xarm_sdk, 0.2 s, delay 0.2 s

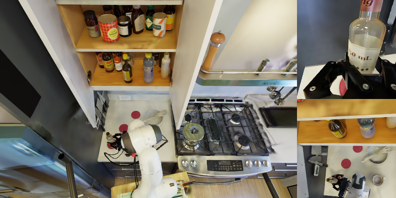R 480 291 89, 40 89 -21, 91 -40 0, 53. Camera -122 61 1407, 59 -11 -80, -18 -98 0
arm.set_servo_cartesian([479.6, 290.8, 89.1, -179.3, -78.0, 65.4])
arm.set_gripper_position(505)

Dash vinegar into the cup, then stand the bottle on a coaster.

arm.set_servo_cartesian([479.0, 291.2, 90.4, -179.1, -78.1, 65.4])
arm.set_gripper_position(850)
